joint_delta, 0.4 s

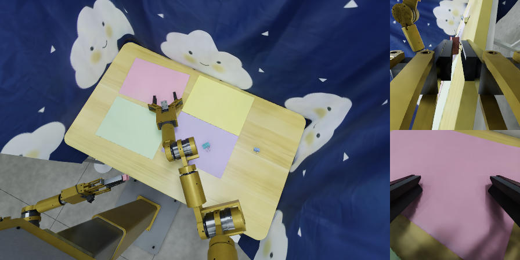R joints -57 90 61 -65 8 40 7, 628 57 10, 67 49 -55, 60 -80 0, 83. L joints -32 -105 125 -93 28 -37 86, 195 44 26, 70 -71 0, -25 -25 -94, 11. Camera 333 -240 893, 22 10 -97, 43 -90 1

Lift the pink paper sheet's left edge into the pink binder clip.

R464530519455404536559501 L500500500500500500500494
